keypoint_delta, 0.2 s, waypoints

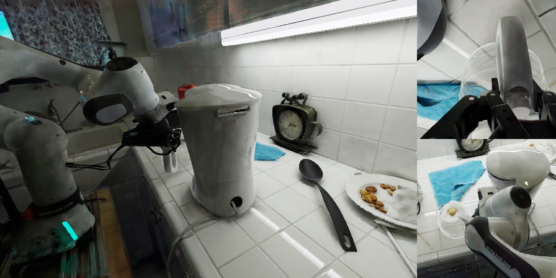R -170 291 672, 9 86 50, -98 0 18, 37. Camera 403, -4 37 93, 100 10 0

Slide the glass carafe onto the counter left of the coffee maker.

R501500499512500498486500502
